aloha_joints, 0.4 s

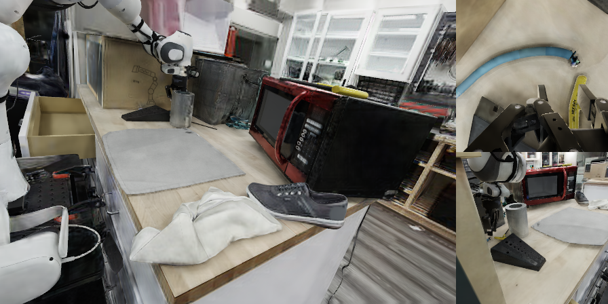R joints 48 42 -24 -84 31 129 151, 651 391 63, 8 20 -98, 65 -75 -10, 38. Camera 134 -662 310, 61 70 -37, 78 -60 18
[0.833, 0.736, -0.423, -1.459, 0.534, 2.249, 2.638, 0.44]

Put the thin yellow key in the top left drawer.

[0.963, 0.890, -0.586, -1.388, 0.466, 2.268, 2.797, 0.43]
